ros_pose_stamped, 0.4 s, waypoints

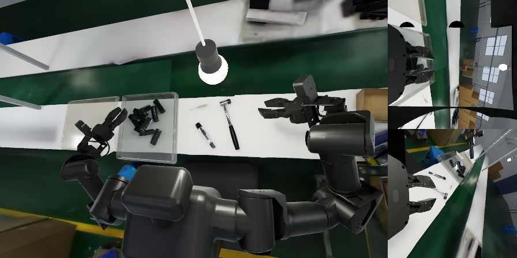R 368 -283 235, 27 69 -67, 73 -61 -32, 38. L 382 399 225, 85 -26 -45, -24 -96 12, 37. Camera 153 -211 972, 17 28 -95, 4 -96 -28
right_pose: {position: {x: 0.3679, y: -0.2828, z: 0.2348}, orientation: {x: -0.853, y: -0.331, z: -0.275, w: 0.297}}
right_gripper: {position: 0.0376}
left_pose: {position: {x: 0.3817, y: 0.3992, z: 0.2249}, orientation: {x: 0.849, y: -0.071, z: 0.511, w: 0.112}}
left_gripper: {position: 0.0366}

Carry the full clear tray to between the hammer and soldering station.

right_pose: {position: {x: 0.3948, y: -0.2036, z: 0.2273}, orientation: {x: -0.854, y: -0.351, z: -0.181, w: 0.338}}
right_gripper: {position: 0.0363}
left_pose: {position: {x: 0.3830, y: 0.4489, z: 0.1998}, orientation: {x: 0.894, y: -0.049, z: 0.426, w: 0.128}}
left_gripper: {position: 0.0356}
